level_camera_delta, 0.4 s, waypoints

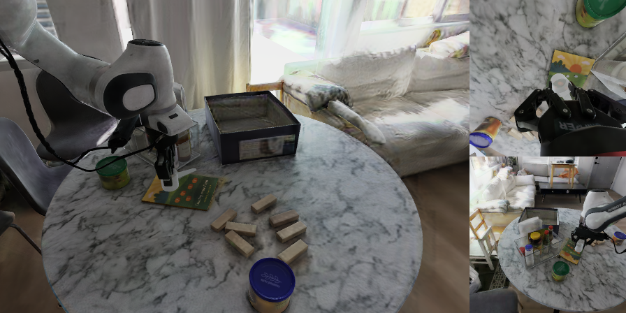R -174 485 608, -1 100 1, -3 -1 100, 46. Camera 569, 0 57 82, 100 0 0

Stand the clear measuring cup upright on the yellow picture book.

R515524509499506499460
